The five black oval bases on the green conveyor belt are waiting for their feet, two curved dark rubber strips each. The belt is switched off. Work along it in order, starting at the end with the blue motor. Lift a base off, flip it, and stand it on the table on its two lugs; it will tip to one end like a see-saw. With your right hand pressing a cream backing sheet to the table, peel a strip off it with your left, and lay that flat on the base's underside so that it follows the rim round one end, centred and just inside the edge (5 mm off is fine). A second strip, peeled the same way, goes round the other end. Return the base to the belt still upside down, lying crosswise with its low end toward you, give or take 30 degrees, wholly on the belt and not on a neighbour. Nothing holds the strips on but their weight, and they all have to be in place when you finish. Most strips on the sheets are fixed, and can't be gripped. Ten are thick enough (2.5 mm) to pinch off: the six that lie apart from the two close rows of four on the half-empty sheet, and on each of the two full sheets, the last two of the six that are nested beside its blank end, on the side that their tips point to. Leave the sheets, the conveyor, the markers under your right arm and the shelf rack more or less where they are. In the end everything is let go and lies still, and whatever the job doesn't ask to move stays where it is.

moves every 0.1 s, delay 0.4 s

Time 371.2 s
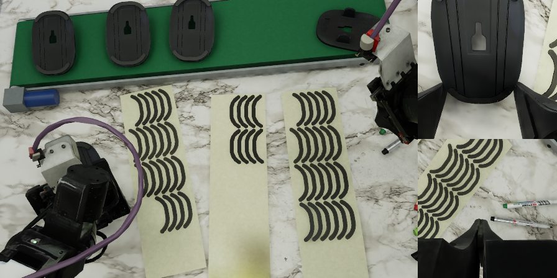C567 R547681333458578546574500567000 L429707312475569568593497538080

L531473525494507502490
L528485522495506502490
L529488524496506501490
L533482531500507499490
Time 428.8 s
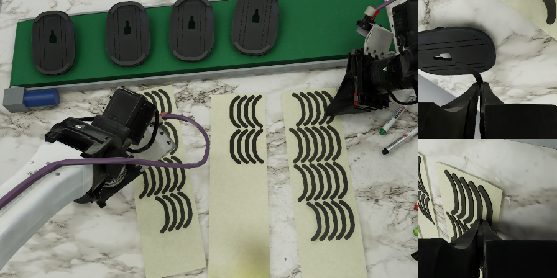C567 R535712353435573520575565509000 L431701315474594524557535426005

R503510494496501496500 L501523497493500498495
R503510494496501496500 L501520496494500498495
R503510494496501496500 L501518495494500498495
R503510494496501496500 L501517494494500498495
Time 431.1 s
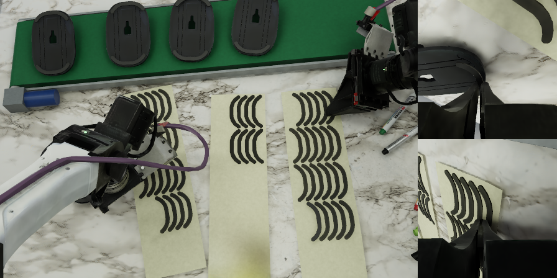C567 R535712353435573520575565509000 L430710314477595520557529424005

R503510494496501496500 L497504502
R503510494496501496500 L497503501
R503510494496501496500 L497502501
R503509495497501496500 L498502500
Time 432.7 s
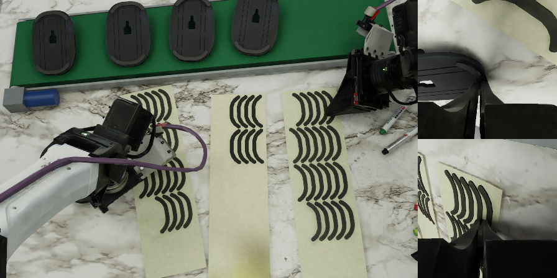C567 R535712353435573520575565509000 L429712314477595521557531424005

R503510495497501496500
R503509495497501496500 L500499500501500500495
R503509495497501496500 L501497501502500499500
R503510495496501496500 L501494502503500499500
R503509495496501496500 L503488505506500498500
R503509495497501496500 L503483507508500497500
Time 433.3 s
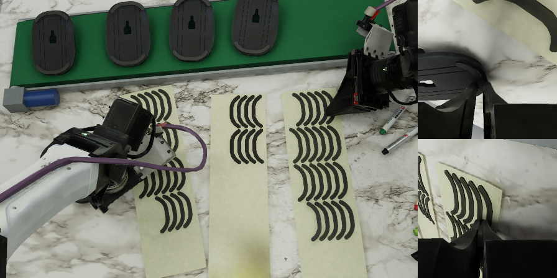C567 R535712353435573520575565509000 L429712314476595521557531424010

R503510494496501496500 L503474506507500497500
R503509495497501496500 L502468503504500498500
R503510495496501496500 L507461499498503500500
R503510495497501496500 L512454497494506502500
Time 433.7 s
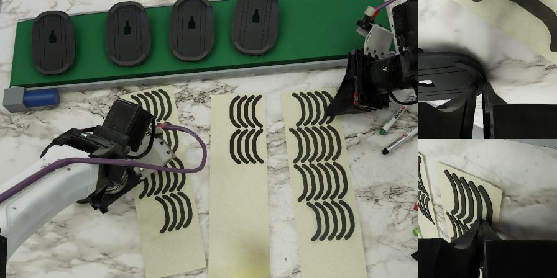C567 R535712353435573520575565509000 L429712314477595521557531424009

R503510495496501496500 L524458494492513503500
R503509495496501496500 L533468488489519503500
R503509495497501496500 L539481483487524504500
R503509495497501496500 L540489483486525504500
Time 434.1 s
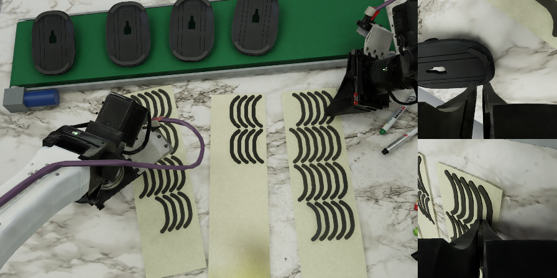C567 R535712353435573520575565509000 L430705316478594524558533425009

R503510495496501496500 L543494485487526503500
R503510495496501496500 L545495487488526502500
R503510494496501496500 L546494488489527501500
R503509495497501496500 L547495488489527500500
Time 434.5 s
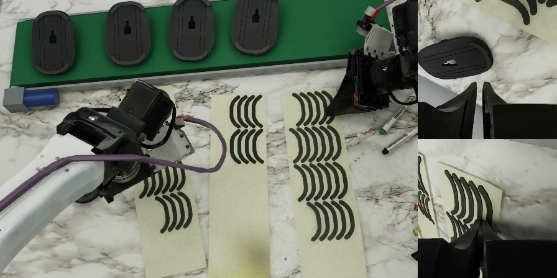C567 R535712353435573520575565509000 L439696315478595523542530414009

R503510495497501496500 L547495488489527500500
R503509495496501496500 L547495488489527500500
R503510495496501496500 L547495488489528500500
R503509495497501496500 L547495487489528500500
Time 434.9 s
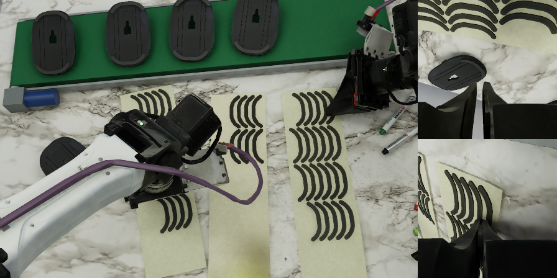C567 R535712353435573520575565509000 L451696312480596519517523404009

R503509495497501496500 L546495486489529500500
R503510494496501496500 L547496486489529500500
R503510495496501496500 L546496485489529500500
R503509495497501496500 L546496485489529500500
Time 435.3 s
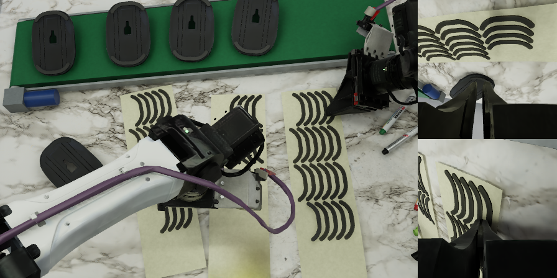C567 R535712353435573520575565509000 L465696311483597517491516402009

R503510494496501496500 L546496485489529500500
R503510494496501496500 L546496484489530500500
R503509495497501496500 L546496484489530500500
R503510495496501496500 L545496483489530500500
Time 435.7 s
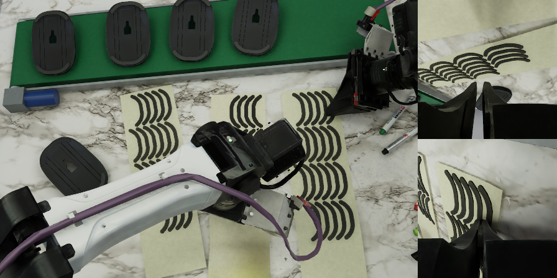C567 R535712353435573520575565509000 L478696309487598515465509407009

R503510495496501496500 L545496482490530500500
R503509495497501496500 L544496481490531500500
R503510495497501496500 L544496481490531500500
R503510495497501496500 L544497480490531499500
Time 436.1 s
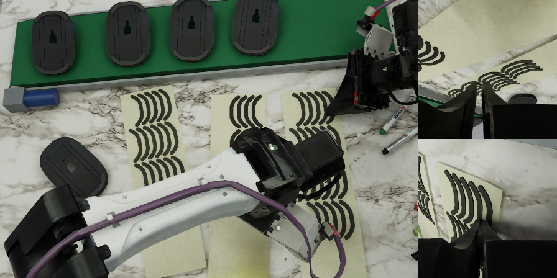C567 R535712353435573520575565509000 L492696308491599512441504419009

R503509495496501496500 L544498481490531499500
R503510494496501496500 L543500480490531499500
R503509495497501496500 L543504479491531500500
R503509495497501496500 L540508479491530500500
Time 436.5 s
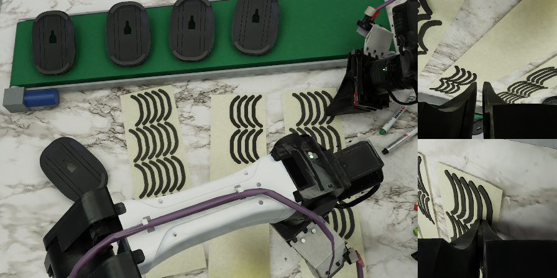C567 R535712353435573520575565509000 L506696306494599509421501438009

R503510495497501496500 L527507480492523500500
R503510495496501496500 L517512482493516500500
R503509495496501496500 L509513484494511500500
R503510494496501496500 L509515485494508500500
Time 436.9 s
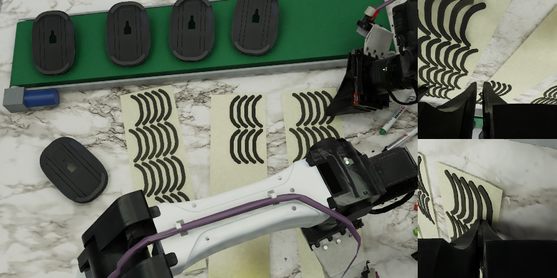C567 R535712353435573520575565509000 L519698304498600507408501462009

R503509495497501496500 L508519485494507500500
R503510494496501496500 L507518485494505500500
R503510495496501496500 L506516485495504500500
R503509495496501496500 L505513486495503499500
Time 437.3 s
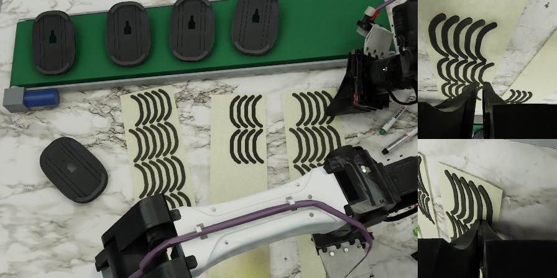C567 R535712353435573520575565509000 L524701303498600504403499476009

R503509495497501496500 L505512486495503499500
R503510495497501496500 L504513486495503500500
R503510495497501496500 L504512486495503500500
R503510495496501496500 L504511486495502500500
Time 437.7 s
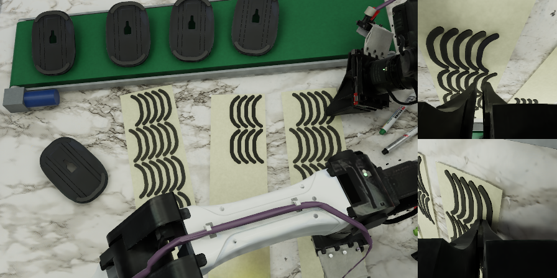C567 R535712353435573520575565509000 L525706303498600503402498479009

R503510495496501496500 L503509485495502500500
R503510495496501496500 L503506486495502500500
R503510495496501496500 L503504486495502500500
R503509495497501496500 L502504485495502500500
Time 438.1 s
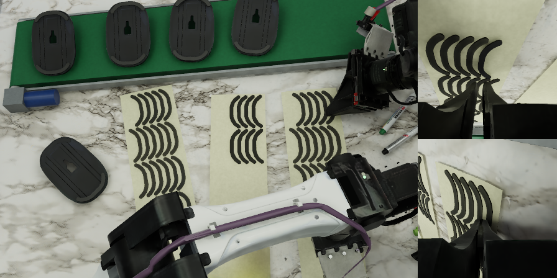C567 R535712353435573520575565509000 L525708303498600504402499480009

R503509495497501496500 L502504485495502500500
R503510495496501496500 L502503487496502500500
R503510494496501496500 L501502490497501500500
R503509495497501496500 L500501495
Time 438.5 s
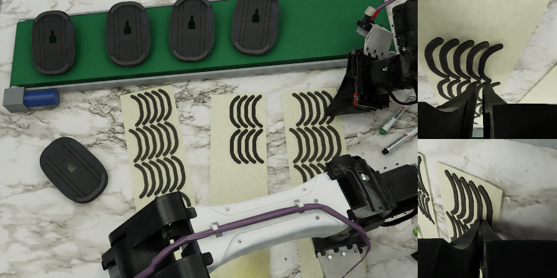C567 R535712353435573520575565509000 L525709303498600503402499480009

R503510494496501496500 L498500499
R503510495496501496500
R503510495496501496500 L498500501
R503509495497501496500 L499499501
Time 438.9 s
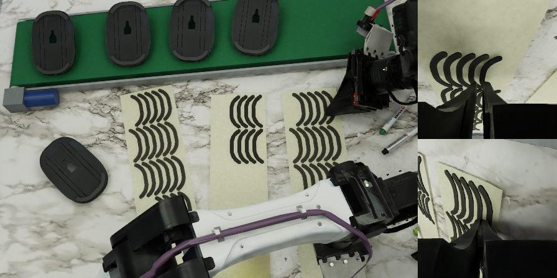C567 R535712353435573520575565509000 L526710299499600500402499482009

R503509495497501496500
R503510495496501496500 L501498501
R503509495497501496500 L501498501
R503510495497501496500 L501498501
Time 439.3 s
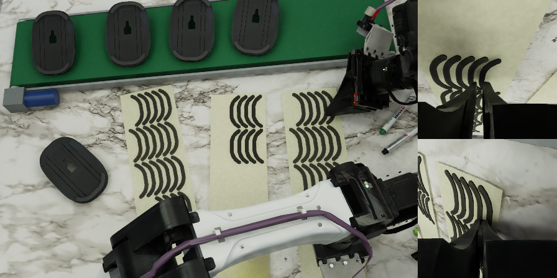C567 R535712353435573520575565509000 L526711299498600499402498482009

R503510495496501496500 L501498502
R503509495496501496500 L501498502
R503509495496501496500 L499500504501499500507
R503510495497501496500 L498502506501499500507
R503510494496501496500 L498502506501499500506
R503510494496501496500 L498504506
R503510495497501496500 L497506506
R503510495497501496500 L497506506
R503510495496501496500 L496507505
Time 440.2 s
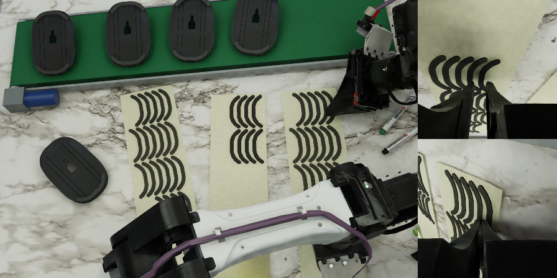C567 R535712353435573520575565509000 L526711299498600499402498482016

R503510494496501496500 L496507505
R503509495497501496500 L496507505
R503509495497501496500 L497506506
R503510495497501496500 L497506506
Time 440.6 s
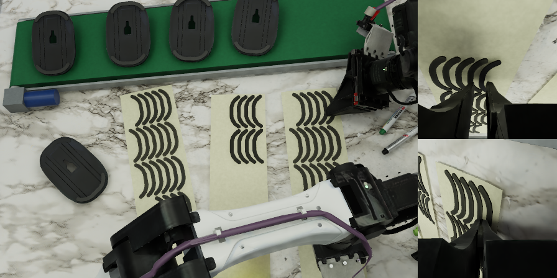C567 R535712353435573520575565509000 L526711299499600499402498482016

R503510495496501496500 L497506506
R503510495496501496500 L496507506
R503510495496501496500 L496508505
R503509495497501496500 L496509505
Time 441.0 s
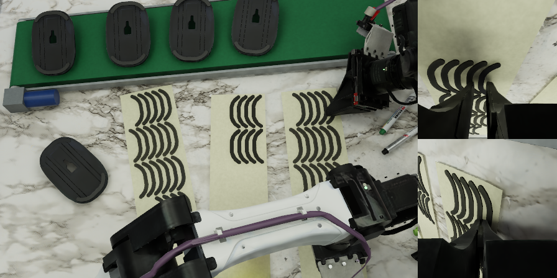C567 R535712353435573520575565509000 L526712299499600499402498482016

R503510495497501496500 L496508505
R503509495497501496500 L497507506
R503510494496501496500 L496506505
R503510495497501496500 L496506505
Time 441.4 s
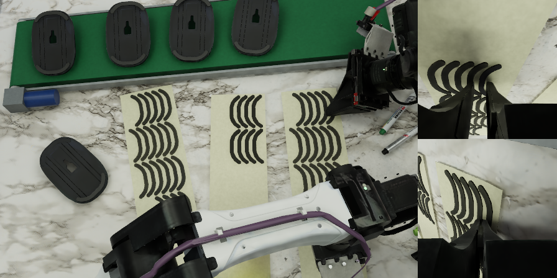C567 R535712353435573520575565509000 L526712299499600499402499482016

R503510495496501496500 L496506505
R503510495496501496500 L496506505
R503509495497501496500 L496505505
R503509495497501496500 L496505505
R503510495496501496500 L496504505
R503510495496501496500 L497504504
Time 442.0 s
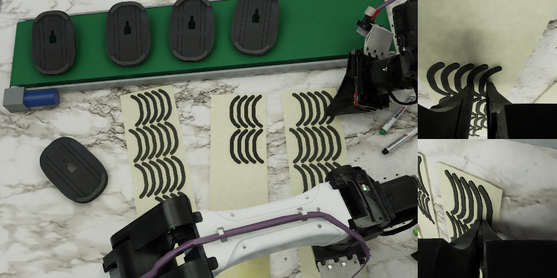C567 R535712353435573520575565509000 L526713299499600499402499482016

R503510495496501496500 L496504504
R503510495496501496500 L497504503
R503510495497501496500 L497504503
R503509495497501496500 L497504503
R503510494496501496500 L497504503
R503510495496501496500 L497504502
R503509495497501496500 L497504502
R503509495497501496500 L497504502
R503510495496501496500 L497504502
R503510495497501496500 L497504501
R503510495496501496500 L497504501
R503510495496501496500 L497504501
R503509495497501496500 L498504500
R503510495496501496500 L498504500
R503510495496501496500 L498504500
R503509495496501496500 L498504500
R503509495497501496500 L498504500
R503510495497501496500 L498504499
R503510495496501496500 L498504499
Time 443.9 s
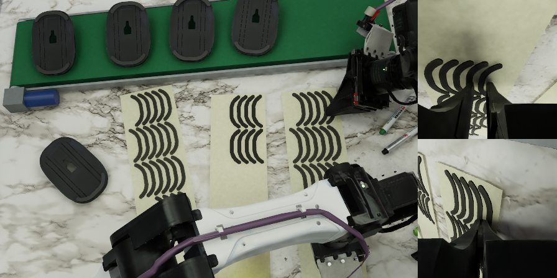C567 R535712353435573520575565509000 L525713300499600500402499481016

R503510495496501496500 L498504499499500501484
R503510495496501496500 L498504499499500501484
R503510495497501496500 L499503499499500501489
R503510495496501495500 L500503499499500500495
R503510495497501495500 L500503499494500499495
R503509495497501496500 L500502498490500498495
R503510495496501496500 L500501498485500497495
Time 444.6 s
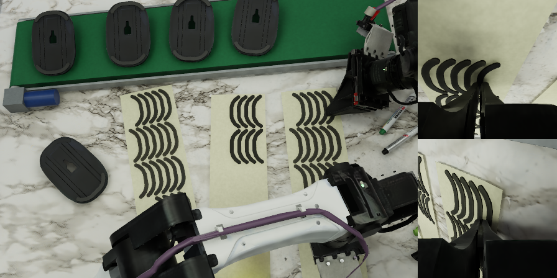C567 R535712353435573520575565509000 L525713300498600500402499481005

R503510494496501496500 L500501498483500497495
R503510495496501495500 L500500498482500497495
R503510495496501495500 L500500498482500497495
R503509495497501496500 L500500498482500497495
R503509495497501496500 L500501497482501497495
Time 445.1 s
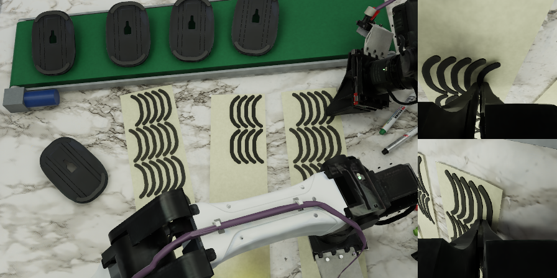C567 R535712353435573520575565509000 L525713300500600494402499481005

R503510495496501496500 L500501497482501497495
R503510495496501495500 L500501497483501497495
R503509495497501495500 L500501497483502497495
R503510495496501496500 L500501497483502497495
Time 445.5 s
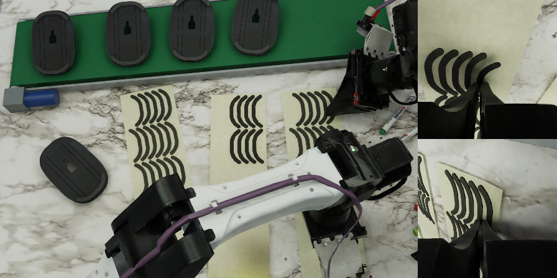C567 R535712353435573520575565509000 L525712301504597477402499480005

R503510495496501496500 L500500494488502498495
R503510495497501495500 L500499490493502499495
R503510495497501495500 L500497488497502500495
R503510495496501496500 L501494487
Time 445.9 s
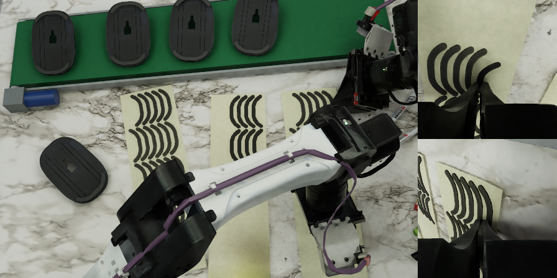C567 R535712353435573520575565509000 L525711301507592461402499479005

R503510495496501496500 L500489486
R503510495496501496500 L500484485
R503510495497501495500 L500481485
R503510495497501495500 L500478485
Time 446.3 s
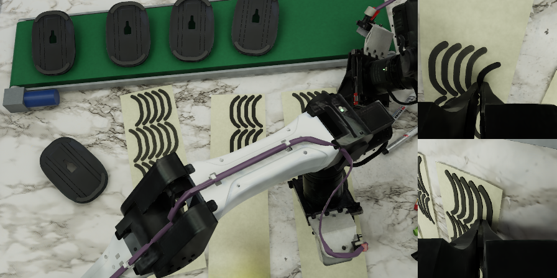C567 R535712353435573520575565509000 L525711301509589455402499479005

R503509495497501495500 L500478485
R503510495496501496500 L500478485
R503510495496501496500 L500478485
R503510495496501495500 L500478485
R503510495496501495500 L500478485
R503510495497501496500 L500478485
R503510495496501496500 L499478487
R503510495497501495500 L501480490
R503510495496501495500 L505482496501500497495
R503510495496501495500 L506485501501499496495
R503509495497501496500 L506488503501499496495
R503509495497501496500 L505490503501499496495
R503510495496501496500 L505493502501499497495
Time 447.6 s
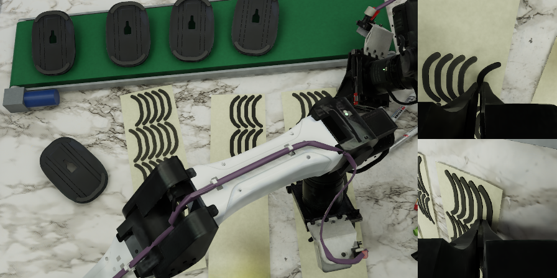C567 R535712353435573520575565509000 L523709297504588452402494481005

R503510495496501495500 L503497500
R503509495497501495500 L502501500
R503509495497501496500 L502504500
R503510495496501496500 L502504500
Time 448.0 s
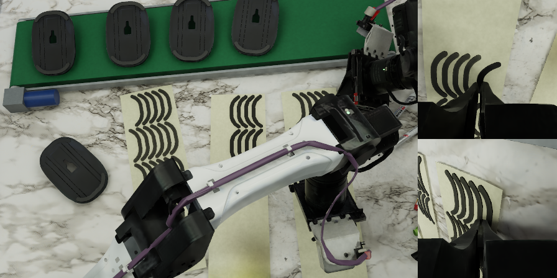C567 R535712353435573520575565509000 L524706297506588453402497481005

R503510495496501495500 L502504500
R503510495496501495500 L501504500
R503509495497501496500 L501504500
R503509495496501496500 L500504500
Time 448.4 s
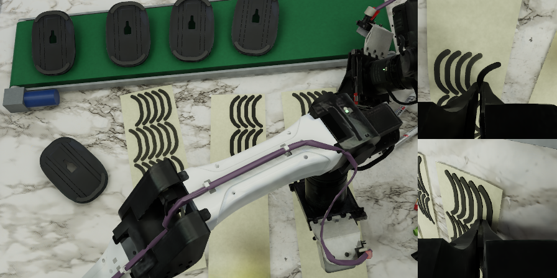C567 R535712353435573520575565509000 L525705297507588454402498481005

R503509495497501495500 L499504499
R503510495496501496500 L498504499
R503510495496501496500 L498503499
R503510495496501495500 L498502499
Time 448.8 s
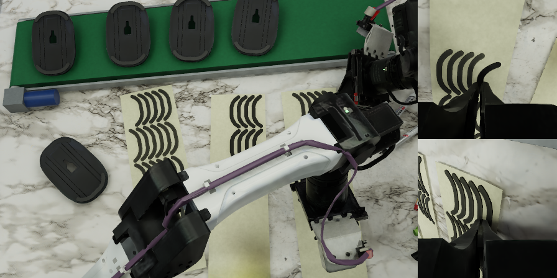C567 R535712353435573520575565509000 L525705297508588454402499480005

R503509495497501495500
R503509495497501496500
R503506496498501496500 L498497499500498502495
R503502497499501496500 L497492499501495504495
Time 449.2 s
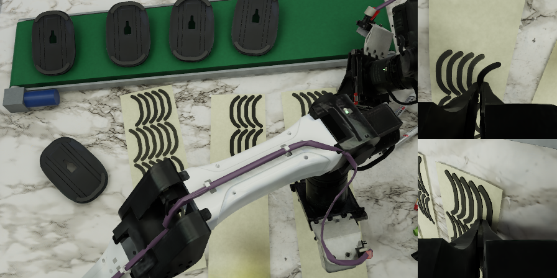C567 R535712353435573520575565509000 L525705297508588454402499480005

R503497498500501496500 L495484498502490507495
R503492499501501496500 L493476498503487509495
R503486500503501496500 L485470501506483511495
R502480501504501497500 L477469502508480512495
R502472500503501496500 L464472506509476513495
R503463499502501496500 L455473509511474512495
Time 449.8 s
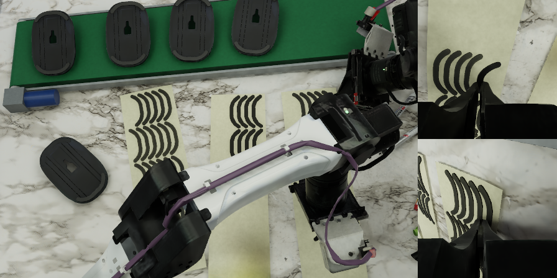C567 R535712353435573520575565509000 L525704297508588454403496475005

R502450498500501497500 L453478512513473510495
R501438500500501498500 L454483517515472507495
R498430504502500500500 L454489522515471505495
R496427507504500502500 L455492525515471504495
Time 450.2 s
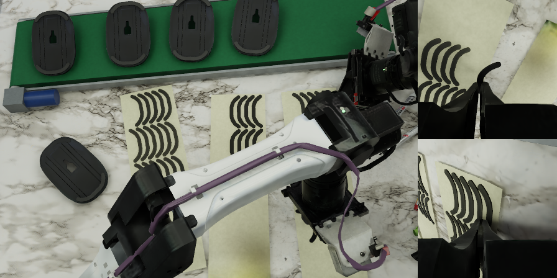C567 R535712353436574520576564509000 L519698295506590458410487458005

R495435506506500503500 L470495524513478502495
R495446504506500503500 L471496523513479502495
R495454504507500503500 L468497522513479501495
R494456507508500503500 L470498519512482502495
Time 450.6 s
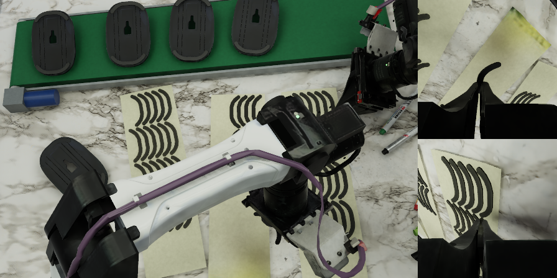C567 R537707350440579514580560503000 L504693295507594467425483437005

R494456510510500504500 L466494521512480501495
R493456511510500504500 L466493523513478500495
R493458511510500504500 L470497520511481501495
R494466508508500504500 L465497522511479502495
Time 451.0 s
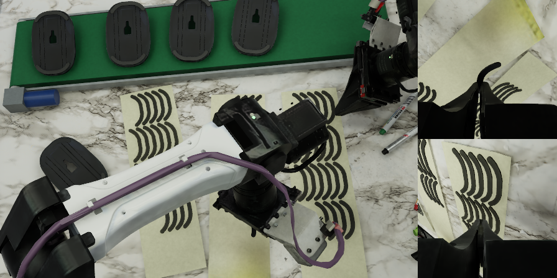C567 R538703349441580511580560501000 L493693297510596475439485422005

R495480503504500503500 L465496523511478502495
R497495499 L469499520510482502495
R498504497497500502500 L465497522510480503495
R499506498497500501500 L463496523510479503495
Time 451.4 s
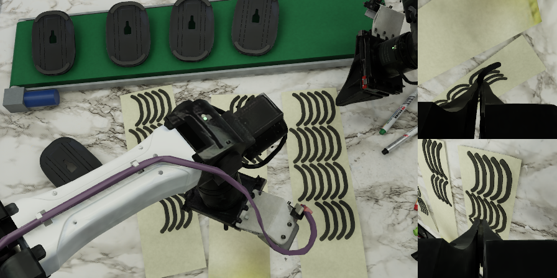C567 R537695352440579516580560505000 L483691299513598483455490411005

R499506499 L469498521509482503495
R500507499 L464497522509479504495
R500507500 L463496522509478505495
R500507500 L469498520508482505495
